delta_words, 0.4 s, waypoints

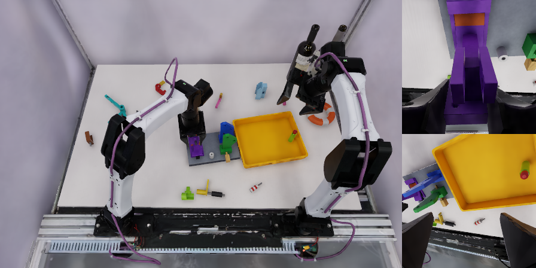R 283 736 519, -30 89 35, 89 39 -24, 84. L -49 858 448, 3 100 1, 99 -3 12, 36. Camera 970, -2 87 49, 100 3 0

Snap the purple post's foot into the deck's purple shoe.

R right 0 tipaway 0 L left 1 down 4 away 5 tipaway 5 tipleft 1 close 36
